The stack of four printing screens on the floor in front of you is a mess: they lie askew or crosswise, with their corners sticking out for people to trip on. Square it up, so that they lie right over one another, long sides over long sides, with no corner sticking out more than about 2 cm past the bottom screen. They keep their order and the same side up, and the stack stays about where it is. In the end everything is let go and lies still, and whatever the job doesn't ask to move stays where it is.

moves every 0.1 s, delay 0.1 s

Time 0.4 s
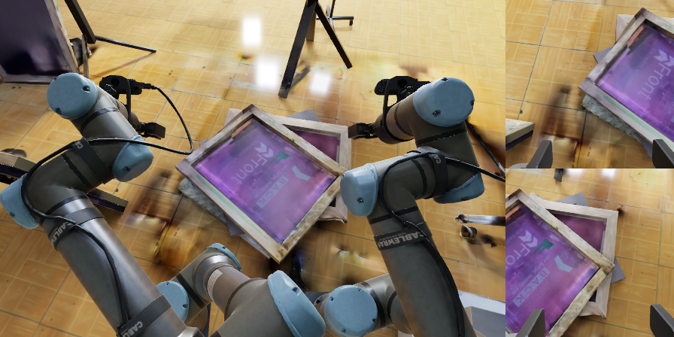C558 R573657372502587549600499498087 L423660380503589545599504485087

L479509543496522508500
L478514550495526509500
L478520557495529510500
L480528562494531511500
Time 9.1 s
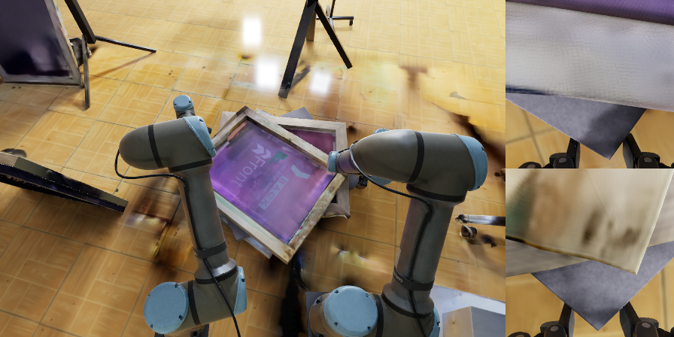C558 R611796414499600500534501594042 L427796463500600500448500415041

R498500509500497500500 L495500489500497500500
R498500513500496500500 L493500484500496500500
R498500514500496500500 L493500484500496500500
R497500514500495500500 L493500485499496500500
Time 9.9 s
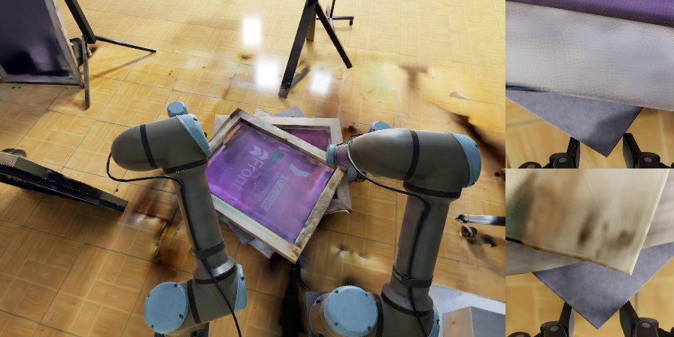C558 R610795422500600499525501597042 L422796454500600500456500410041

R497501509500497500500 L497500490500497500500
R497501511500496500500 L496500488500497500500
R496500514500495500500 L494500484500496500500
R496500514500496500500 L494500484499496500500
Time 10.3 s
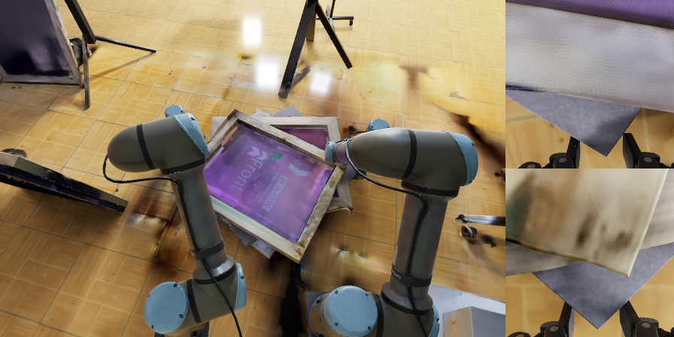C558 R610795426500600499521501598042 L421796449500600500460500408041

R497500509 L497500490
R497501509501497500500 L497500490500497500500
R496501510500496500500 L497501488500497500500
R495500514500495500500 L495500483500496499500
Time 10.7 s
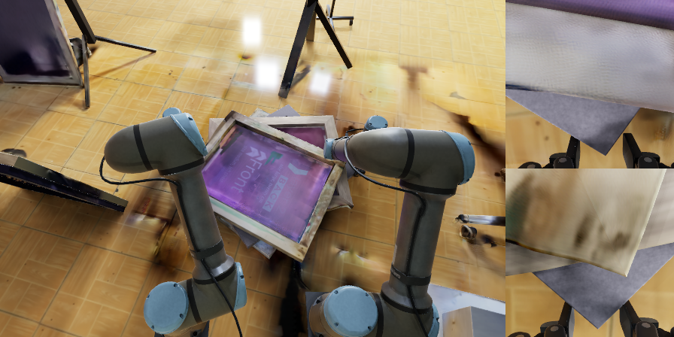C558 R609795430500600500516500599042 L419795445500600500465500406041

R495500514500496500500 L495500484499496499500
R496500509 L497500489
R496500509500497501500 L498500490500497500500
R495500511500496501500 L497500488500497500500
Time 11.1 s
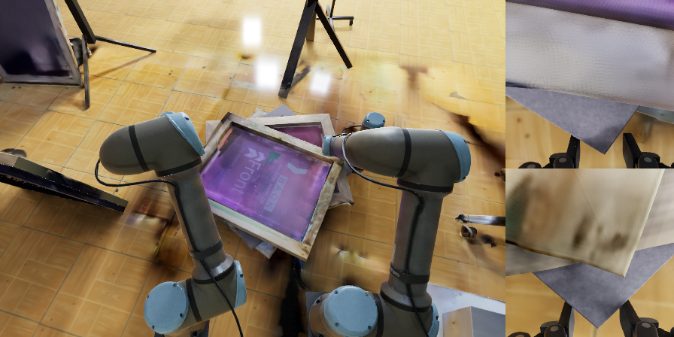C558 R608795433500600500512500599042 L418795441501600499468500405041

R494500515500495500500 L496500483500496500500
R494501514500495500500 L496500484500496500500
R496501509 L498501489500497500500
R495501509500497500500 L498500489500497500500
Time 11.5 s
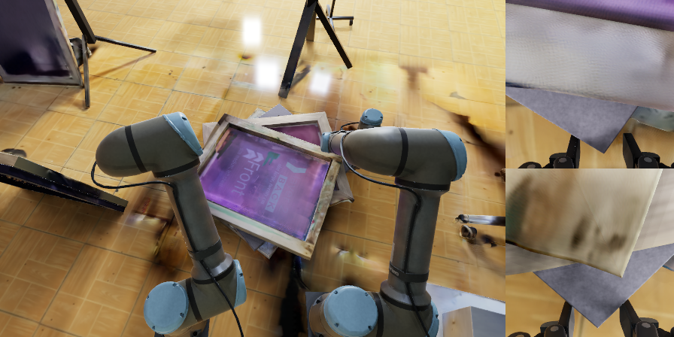C558 R607795438500600500507500600042 L416795435500600500473500404041

R495500511500497500500 L498500487499497500500
R493500515500496500500 L497500483499496500500
R494500514500495501500 L497500484499496500500
R495500509500497500500 L498501489500497500500
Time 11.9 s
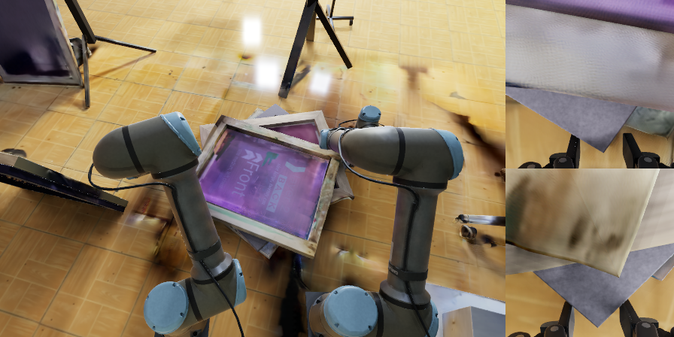C558 R606794442500600499503501600042 L415795431500600499477500403041

R495500509500497500500 L498500489500497500500
R494500510500497500500 L498500488500496500500
R492500515500495500500 L497500483500495500500
R492500514500495500500 L497500483500496500500
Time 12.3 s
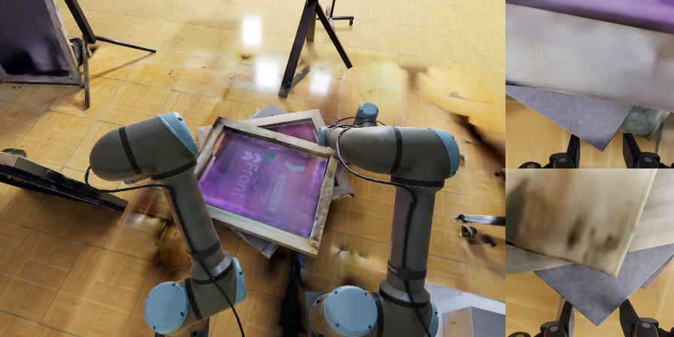C558 R604794445500600500499500600042 L414795427500600500482500402041

R494501510500497500500 L498501488
R494500509500497501500 L499500489499497500500
R494500511500496501500 L499500488499496500500
R492499514500495500500 L498500483499495500500
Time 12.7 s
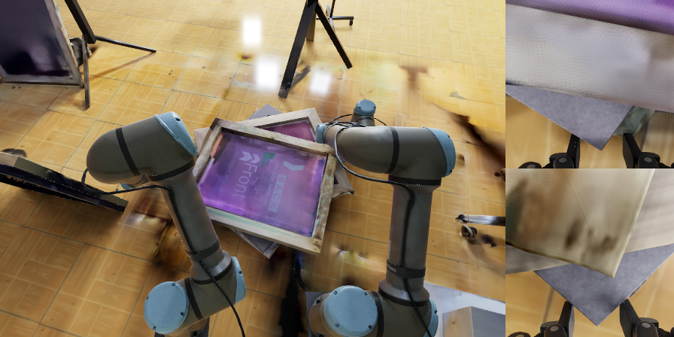C558 R602794449500600499494501600042 L413794422500600500486500401041

R492499515500495500500 L498500483500496500500
R494500509 L499500489
R494500510500497500500 L499500489500497500500
R493499510500497500500 L499500487500497500500
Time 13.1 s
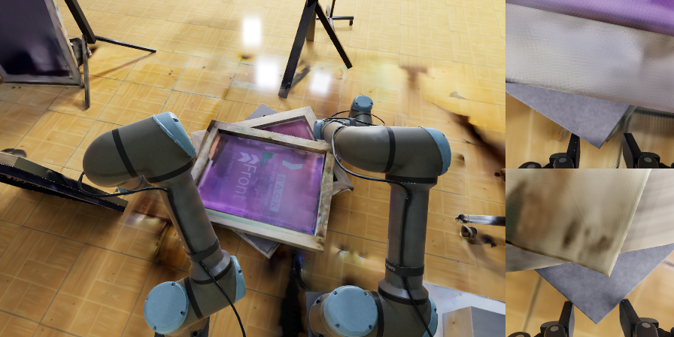C558 R600793454500600499489501599042 L412794417500600500491500400041

R493499510500497500500 L499500487500497499500
R494499507500497500500 L500499491500498499500
R495500506 L500500494
R500499506 L496499495
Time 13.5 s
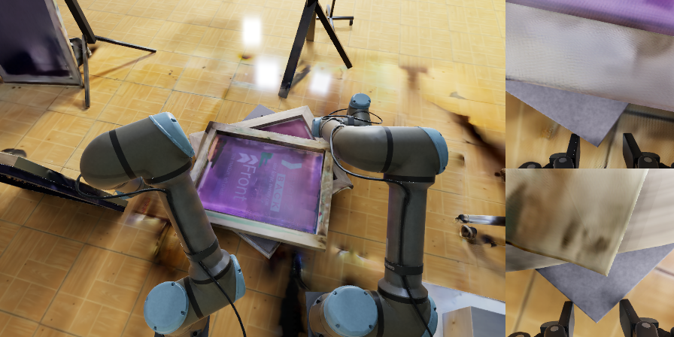C558 R599793456500600499486501599042 L412794413501600500494500400041

R505498504 L493499498
R506493502 L493493500
R504489500 L496487501
R501485500 L498483501
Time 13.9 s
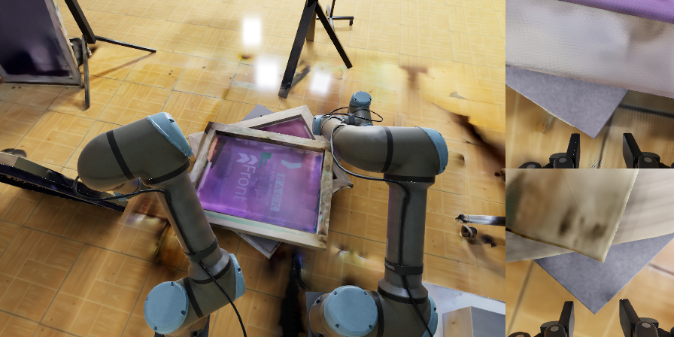C558 R600792458500600499485501599042 L410792412501600500494500400041

R502483501 L498483501
R502483501 L498484501
R502483501 L498483501
R501482501 L498483501
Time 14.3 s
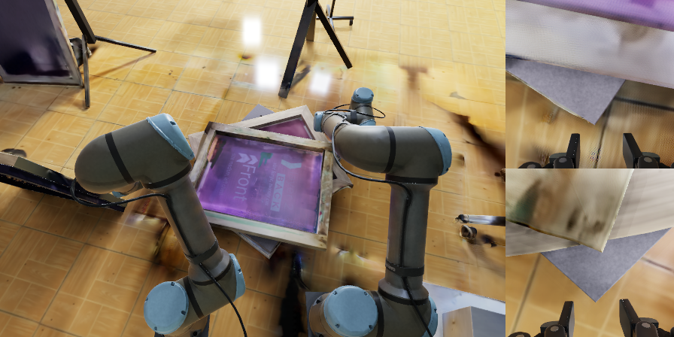C558 R601786457500600499485501599042 L409786413501600500494500400041

R501484501 L499485501
R501484501 L499486501
R502483501 L499485501
R502481501 L499483501
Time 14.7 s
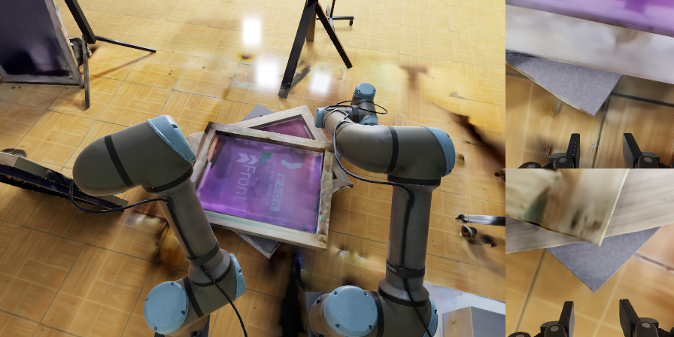C558 R601781457500600499485501599042 L409781413501600500494500400041

R501481501 L499483501
R500482501 L499484501
R501482501 L499484501
R501482501 L499483501
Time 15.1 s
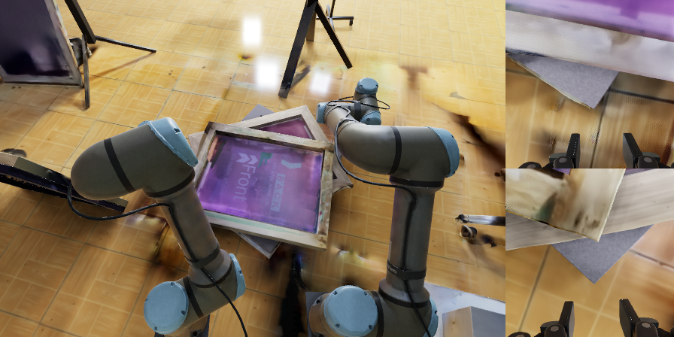C558 R601775458500600499485501599042 L409775413501600500494500400041

R501483501 L499485501
R500489501 L499491501
R500495501 L499497500
hold
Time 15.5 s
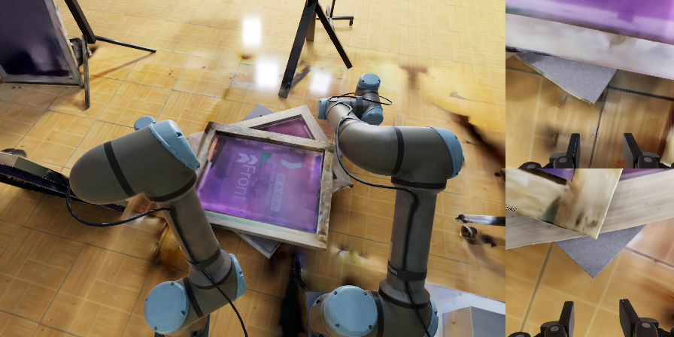C558 R601771458500600499485501599042 L409770413501600500494500400041

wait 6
L500500504
L498500515500502500500
L496499532500505500500
L496499547500508500500
L497499559500510500500
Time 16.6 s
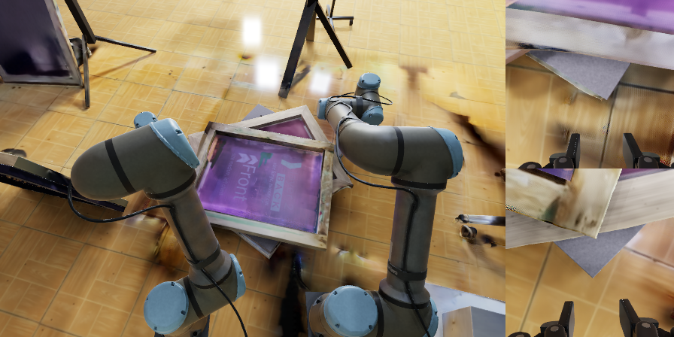C558 R601770458500600499485501599042 L407770420501600500490500400041

L499500567500511500500
L502500573500513500500
L506501574500513500500
L510501573500514500500
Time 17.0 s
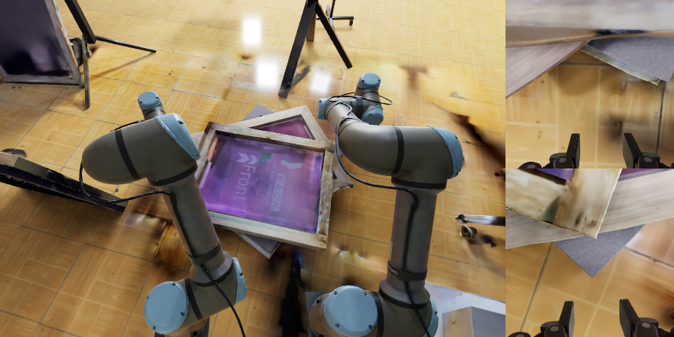C558 R601770458500600499485501599042 L407769444501600500476500403041

L513502568500513500500
L515503562500513500500
L516504553500511500500
L515504543500510500500
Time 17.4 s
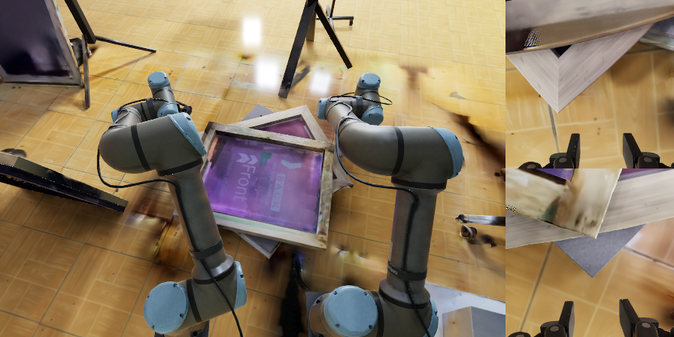C558 R601770458500600499485501599042 L411770469501600500461500408041

L513503531499507500500
L509503519499505500500
L504502508
L501502502
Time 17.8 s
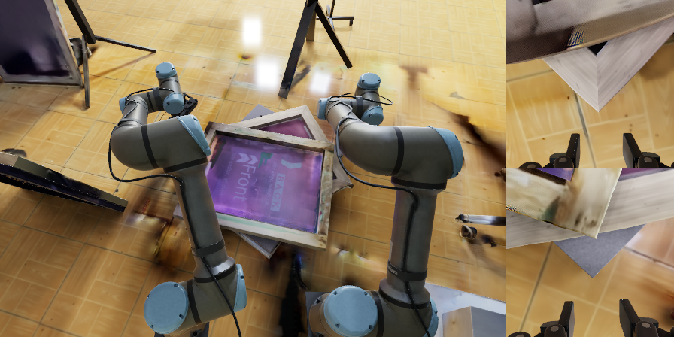C558 R601770458500600499485501599042 L416770479501600499453500412041

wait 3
R501500495500502500500
R502499482500507500500
R502499461500515500500
R503499441500522501500
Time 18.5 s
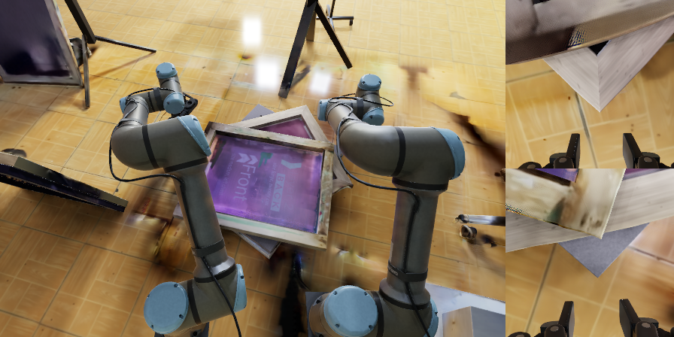C558 R602770454500600500491500600042 L416771480501600499452499412041

R502499427500527501500
R502500419500529500500
R501501416500529500500
R501502421500526500500
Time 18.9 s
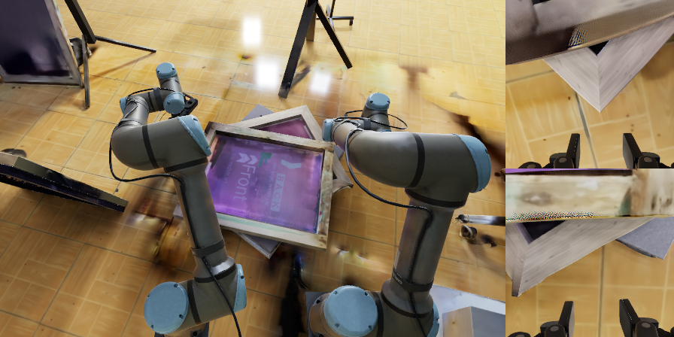C558 R602770428500600500524500597042 L416771480501600499452499412041

R500502434500521500500
R499502457499514500500
R500501480499507500500
R500501495
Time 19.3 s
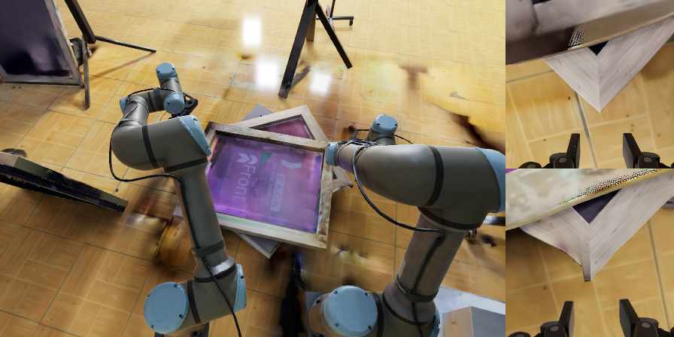C558 R602770407500600500547500588042 L416771480501600499452499412041

hold
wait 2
R500507499 L500506500
R500513499 L501512499
R499518500 L501516499
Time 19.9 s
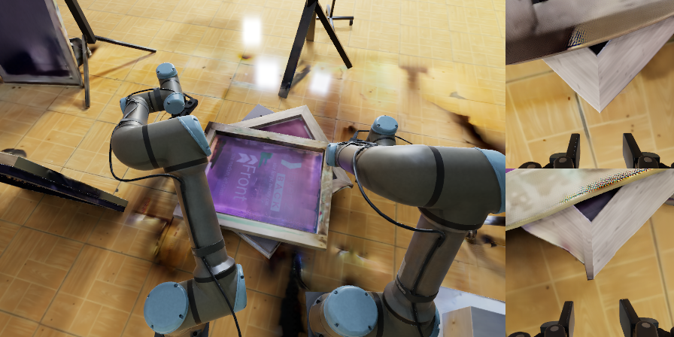C558 R602771406500600500547500588042 L416772480501600499452500412041

R499518500 L501517499
R499518500 L500517499
R499518499 L501517499
R499512499 L501511499
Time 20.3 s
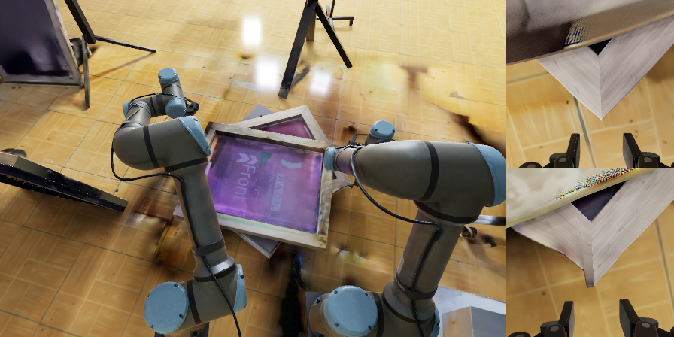C558 R602777406500600500547500588042 L416778480501600499452499412041

R499512500 L501512499
R499513500 L500513499
R499518500 L500517499
R499518500 L501517499
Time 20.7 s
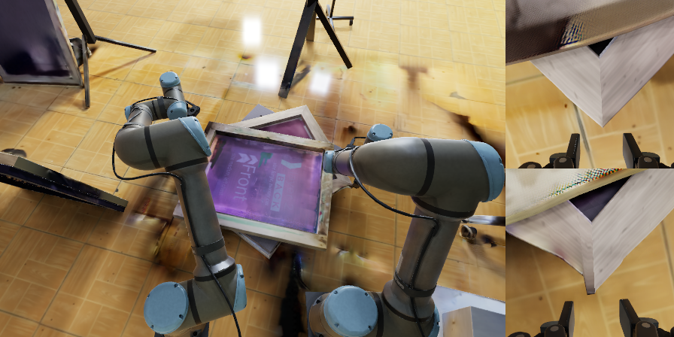C558 R602781406500600500547500588042 L416782479501600499452500412041

R499518500 L501518499
R499518500 L501518498
R499512499 L500511499
R497511500 L502510498
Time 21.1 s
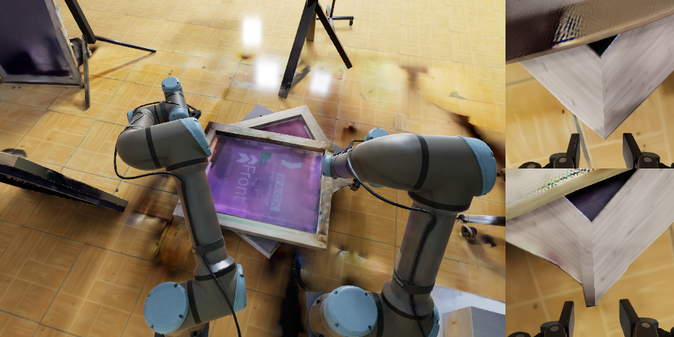C558 R602787407500600500547500588042 L416788479501600499452499412041

R495511502 L504510497
R491509504 L508508495
R489504506 L511503494
R493499506501499500500 L507499494500499500500
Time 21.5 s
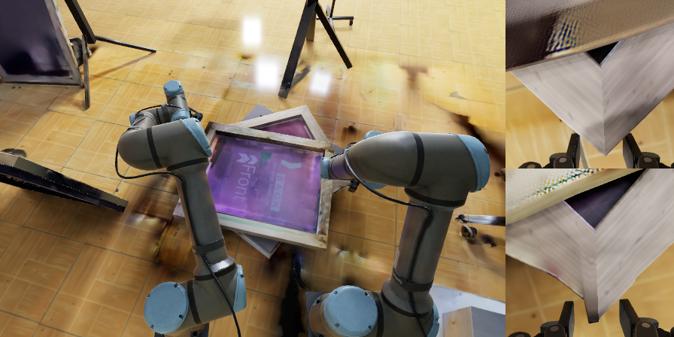C558 R600790407500600499547501588042 L418791478501600499452499412041

R499499506 L501496495
R503499507500497500500 L495496491501497501500
R504499510500496500500 L494496487500496500500
R504500512500495500500 L494497485500495500500
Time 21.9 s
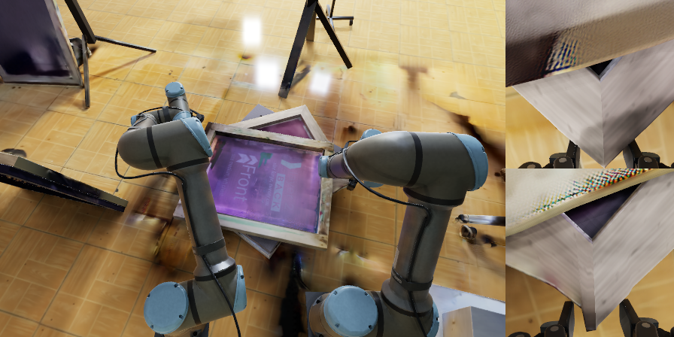C558 R599790409500600500545500589042 L419791475500600499454499411041

R504501513500496500500 L494497485500496500500
R504501513500496500500 L494498484501496500500
R503500513500496500500 L495498484500496500500
R503500513500496500500 L496497485500495500500
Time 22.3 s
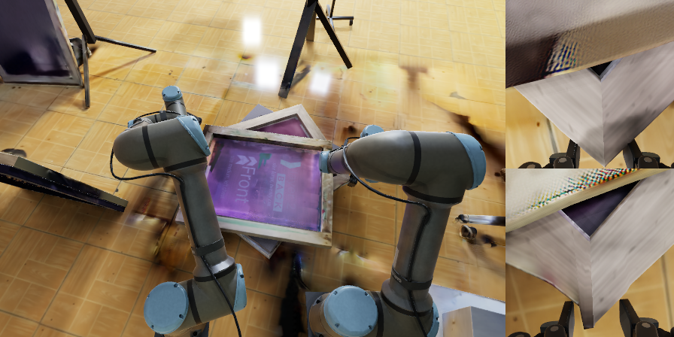C558 R601789414500600500540500592042 L416791469500600500460500408041

R502500509 L497498490500497500500
R502500509500497500500 L497498489500497500500
R502500509500496500500 L497498488500497500500
R503500513500495500500 L496498483500496500500
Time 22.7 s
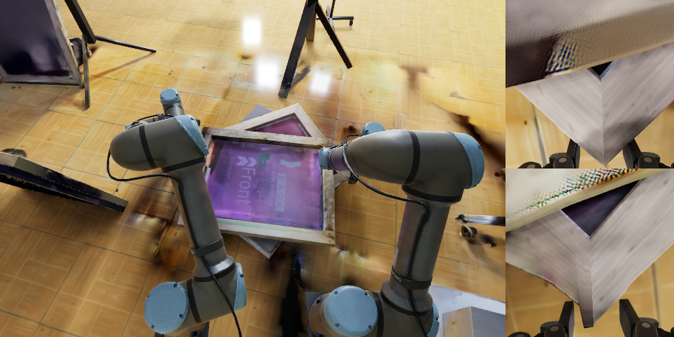C558 R601789417500600500537500593042 L415791466500600499463499407041

R503501513500496500500 L496498484500496500500
R502501509 L498498489
R501501509500497500500 L498498489500497500500
R501501510500496500500 L498498488500497500500
